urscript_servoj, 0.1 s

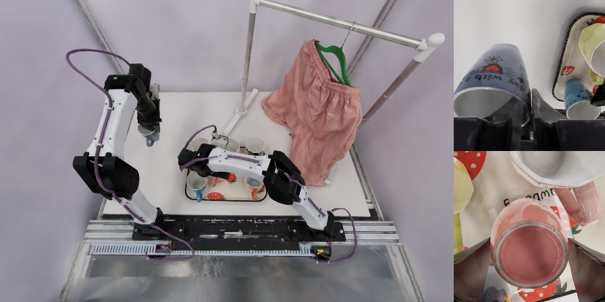R joints 67 132 112 -70 38 85, 243 77 75, 56 -22 -80, -31 -95 5, 82. L joints -1 100 107 -81 -3 -6, 335 305 238, 27 4 -96, 9 -100 -2, 9. Camera -112 16 856, 49 3 -87, 1 -100 -3
servoj([1.1617, 2.2961, 1.9626, -1.2244, 0.6610, 1.4794]) # right
rq_move(1) # right
servoj([-0.0257, 1.7428, 1.8643, -1.4104, -0.0603, -0.1065]) # left
rq_move(228) # left

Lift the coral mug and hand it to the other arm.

servoj([1.1605, 2.2772, 1.9561, -1.2053, 0.6566, 1.4662]) # right
rq_move(0) # right
rq_move(255) # left
